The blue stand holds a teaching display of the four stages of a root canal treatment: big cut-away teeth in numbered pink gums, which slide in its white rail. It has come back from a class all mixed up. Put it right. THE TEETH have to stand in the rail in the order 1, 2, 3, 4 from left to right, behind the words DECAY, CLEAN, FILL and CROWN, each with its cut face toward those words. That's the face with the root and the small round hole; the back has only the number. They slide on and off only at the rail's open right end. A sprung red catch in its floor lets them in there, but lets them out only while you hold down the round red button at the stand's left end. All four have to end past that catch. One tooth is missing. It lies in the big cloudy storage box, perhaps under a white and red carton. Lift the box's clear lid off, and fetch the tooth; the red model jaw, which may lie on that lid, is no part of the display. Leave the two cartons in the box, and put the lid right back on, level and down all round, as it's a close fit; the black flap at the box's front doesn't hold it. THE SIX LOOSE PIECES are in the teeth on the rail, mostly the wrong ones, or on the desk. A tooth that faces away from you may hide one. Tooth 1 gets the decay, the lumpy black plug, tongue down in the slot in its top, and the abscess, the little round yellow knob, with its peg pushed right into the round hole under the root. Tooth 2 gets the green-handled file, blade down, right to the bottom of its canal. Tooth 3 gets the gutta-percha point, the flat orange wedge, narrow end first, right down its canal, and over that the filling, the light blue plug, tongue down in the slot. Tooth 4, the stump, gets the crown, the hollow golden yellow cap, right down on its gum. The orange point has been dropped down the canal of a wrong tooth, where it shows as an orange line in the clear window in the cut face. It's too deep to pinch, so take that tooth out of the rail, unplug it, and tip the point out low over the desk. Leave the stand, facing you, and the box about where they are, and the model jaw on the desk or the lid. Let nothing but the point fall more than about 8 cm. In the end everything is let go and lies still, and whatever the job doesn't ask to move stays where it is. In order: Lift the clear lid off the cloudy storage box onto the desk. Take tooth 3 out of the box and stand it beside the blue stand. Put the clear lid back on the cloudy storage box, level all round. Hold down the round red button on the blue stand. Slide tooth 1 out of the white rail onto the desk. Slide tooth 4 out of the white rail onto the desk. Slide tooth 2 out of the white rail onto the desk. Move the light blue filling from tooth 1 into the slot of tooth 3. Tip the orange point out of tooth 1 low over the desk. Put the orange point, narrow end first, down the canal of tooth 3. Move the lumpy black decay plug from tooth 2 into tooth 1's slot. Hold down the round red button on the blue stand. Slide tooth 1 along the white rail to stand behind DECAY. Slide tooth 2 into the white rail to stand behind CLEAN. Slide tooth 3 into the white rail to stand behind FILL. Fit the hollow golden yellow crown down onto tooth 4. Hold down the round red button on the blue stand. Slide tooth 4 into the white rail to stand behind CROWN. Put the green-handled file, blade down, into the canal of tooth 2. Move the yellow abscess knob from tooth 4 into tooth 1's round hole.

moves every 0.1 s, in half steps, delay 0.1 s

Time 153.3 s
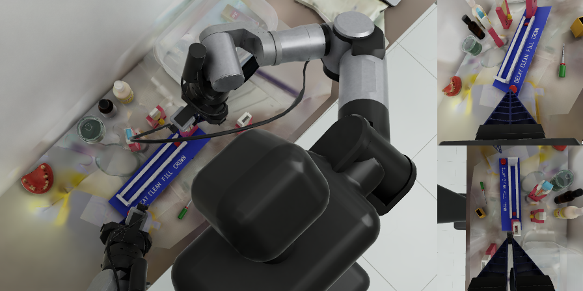C579 R483826328477594474426501567011e562762350 L442849273496574567591530471000e428757176

R485496502
R487496502
R487496502
R487496502
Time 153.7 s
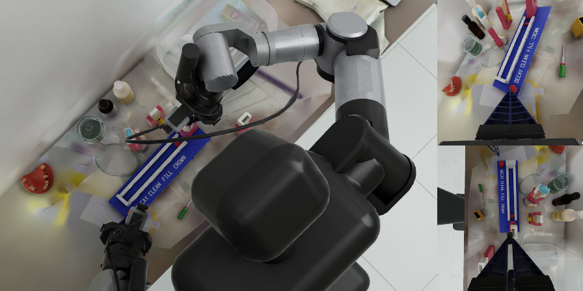C579 R481826328477594474426500567011e559762350 L442849273496574567591530471000e428757176

R490496502
R490496502
R492496503
R494496503
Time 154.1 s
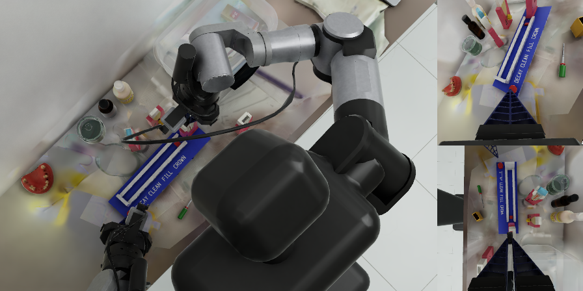C579 R479826328477594474426500567011e558762350 L442849273496574567591530471000e428757176

R497496503
R497496503
R497496503
R499498501
R497498500
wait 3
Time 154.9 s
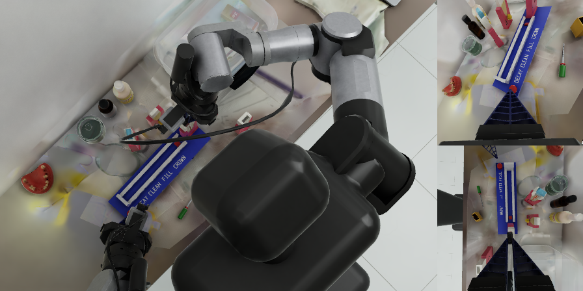C579 R479825328477594474426500567011e557762350 L442849273496574567591530471000e428757176

hold
R502506504
R502510504
R503510503
R503512500
R501514499
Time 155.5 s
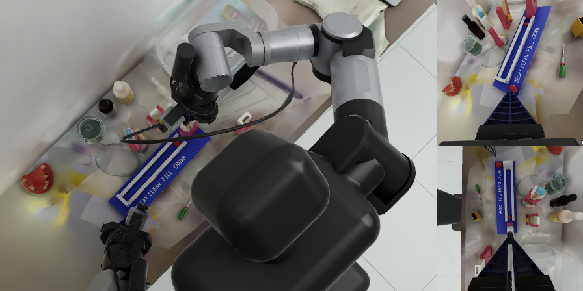C579 R479827329477594475426500567011e557762350 L442849273496574567591530471000e428757176

R503510497
R503510497
R501512499
R501512499
